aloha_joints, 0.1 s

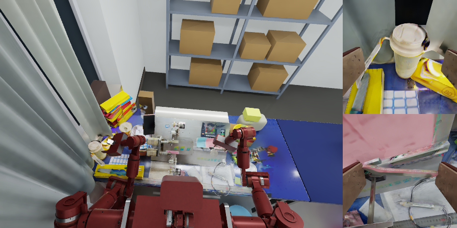R joints 150 -80 -99 -81 19 125 30, 501 -311 167, 24 3 -97, -33 -94 -11, 67. L joints 42 104 94 83 76 -110 126, 440 450 217, 9 86 -50, 99 -10 1, 74. Camera -66 37 1179, 64 0 -77, 4 -100 3
[0.741, 1.807, 1.646, 1.443, 1.319, -1.922, 2.202, 1.00, 2.627, -1.391, -1.724, -1.410, 0.327, 2.189, 0.527, 0.91]

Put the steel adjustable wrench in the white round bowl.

[0.741, 1.807, 1.646, 1.443, 1.319, -1.922, 2.202, 1.00, 2.674, -1.292, -1.746, -1.500, 0.386, 2.296, 0.362, 0.68]
